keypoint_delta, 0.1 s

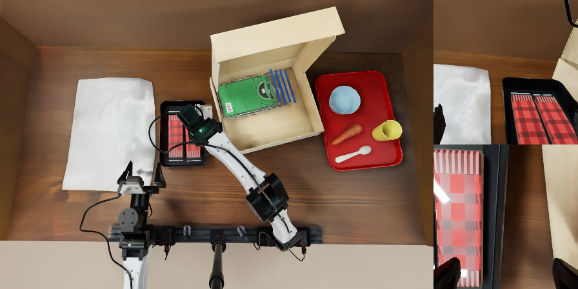R -39 948 222, 1 97 25, 100 -3 8, 70. L -242 872 91, 5 8 100, 99 -12 -4, 95. Camera 1056, 0 98 18, 100 0 0

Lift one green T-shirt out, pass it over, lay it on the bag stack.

R551468501490491518489495522 L500500500500499500500499500
